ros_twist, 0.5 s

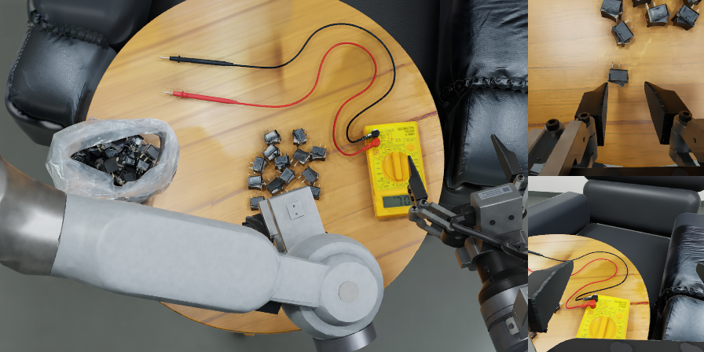R 418 -211 164, 95 15 -27, 15 -99 -1, 98. L 337 -18 48, 28 7 -96, 23 -97 0, 33. Camera 170 28 1112, 24 -2 -97, -10 -99 0

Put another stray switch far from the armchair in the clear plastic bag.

right_twist: {linear: {x: 0.000, y: 0.000, z: 0.000}, angular: {x: 0.00, y: 0.00, z: 0.00}}
right_gripper: {position: 0.098}
left_twist: {linear: {x: -0.002, y: 0.012, z: -0.010}, angular: {x: 0.00, y: 0.00, z: -0.17}}
left_gripper: {position: 0.033}
